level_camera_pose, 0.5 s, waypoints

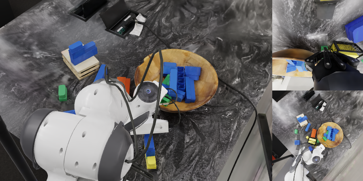R 27 1031 734, -2 91 41, -100 0 -6, 0. Camera 1070, 0 77 64, 100 0 0
R507758434498591541400500494000

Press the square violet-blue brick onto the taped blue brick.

R506757433497591541400499495000
